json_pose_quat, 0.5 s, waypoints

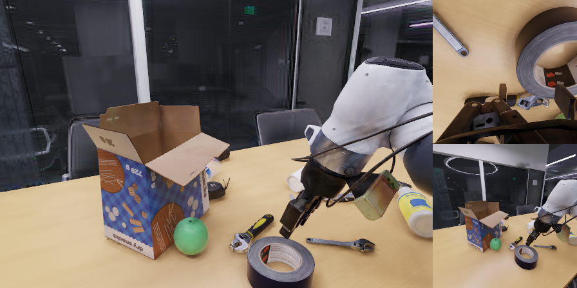R 420 118 90, 34 15 -93, -38 92 1, 60. Camera 62 437 408, 88 -37 -29, -40 -92 -2
{"arm": {"position": [0.420, 0.118, 0.090], "rotation": [0.184, -0.190, 0.964, 0.039], "gripper": 0.060}}

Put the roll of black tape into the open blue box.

{"arm": {"position": [0.418, 0.117, 0.040], "rotation": [0.183, -0.190, 0.964, 0.038]}}
